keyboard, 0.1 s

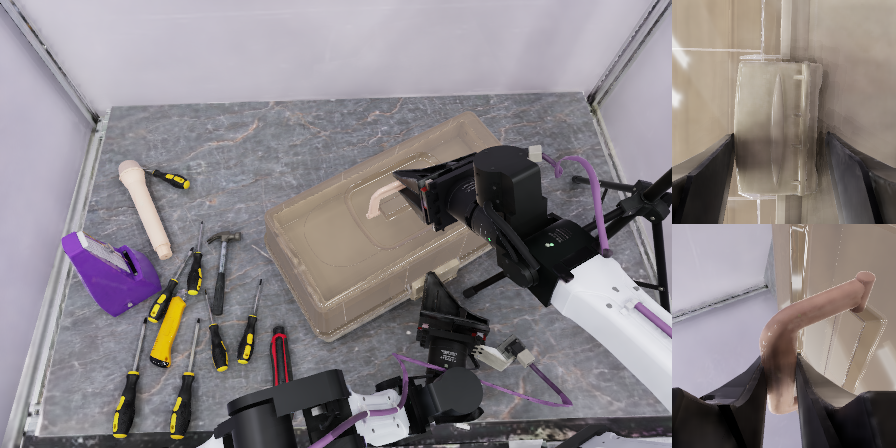R 96 588 370, -39 49 78, 22 87 -44, 19. L 150 733 251, 23 4 97, 9 99 -7, 61. Camera 842, -1 89 45, 100 1 0

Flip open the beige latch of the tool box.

R> r4 x19 L> d3 s6 x7
